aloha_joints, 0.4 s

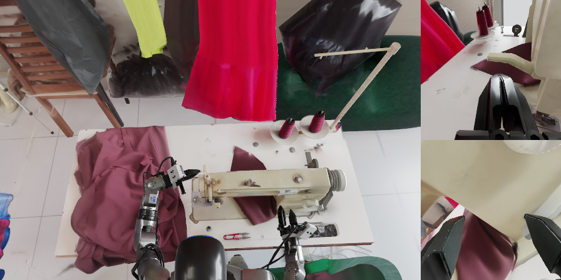R joints 20 -21 -24 -11 75 12 19, 235 -298 70, 99 -1 -13, -10 -70 -70, 65. L joints -52 30 -12 29 -20 7 -60, 378 28 135, 33 -93 -17, -94 -32 -9, 0. Camera 19 -19 1122, 44 -1 -90, -4 -100 -1
[-0.905, 0.532, -0.205, 0.500, -0.354, 0.124, -1.048, 0.00, 0.347, -0.368, -0.414, -0.189, 1.305, 0.211, 0.332, 0.79]

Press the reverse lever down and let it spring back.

[-0.926, 0.548, -0.176, 0.416, -0.395, 0.214, -1.050, 0.00, 0.406, -0.417, -0.468, -0.351, 1.417, 0.309, 0.188, 0.81]
